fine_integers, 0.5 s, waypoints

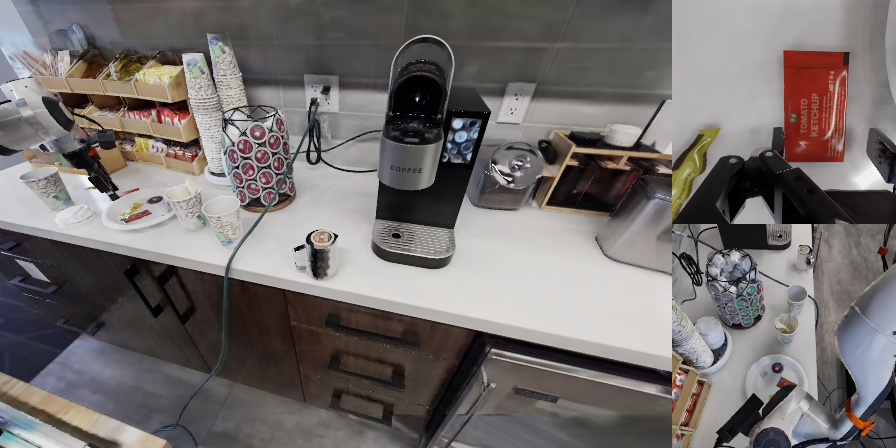R 597 344 18, 14 -11 -98, -62 -78 0, 65. Camera 68 -581 473, 76 24 -60, 29 -96 -1
59654,34440,1765,29028,-10081,2542,6542

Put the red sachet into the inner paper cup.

59791,35270,1021,29050,-10016,2517,6467
